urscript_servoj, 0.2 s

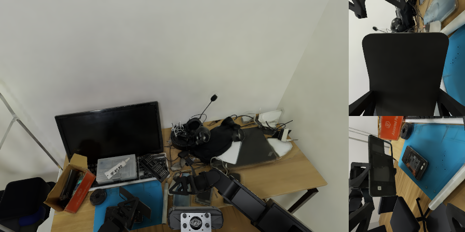R joints -25 25 47 -102 -93 -10 58, 330 28 145, -10 89 -44, 37 -38 -85, 87. L joints -30 -27 -2 121 -74 -9 20, 281 186 133, 80 -55 -22, -16 16 -97, 70. Camera -24 31 946, 69 0 -72, -1 -100 -1
servoj([-0.4294, 0.4430, 0.8290, -1.7834, -1.6222, -0.1778, 1.0107]) # right
rq_move(33) # right
servoj([-0.5229, -0.4689, -0.0405, 2.1162, -1.2967, -0.1580, 0.3431]) # left
rq_move(77) # left

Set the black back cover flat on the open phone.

servoj([-0.4099, 0.4784, 0.8366, -1.9031, -1.5423, -0.3558, 0.9621]) # right
rq_move(30) # right
servoj([-0.5103, -0.4861, -0.0214, 2.2218, -1.2521, -0.4100, 0.2690]) # left
rq_move(108) # left
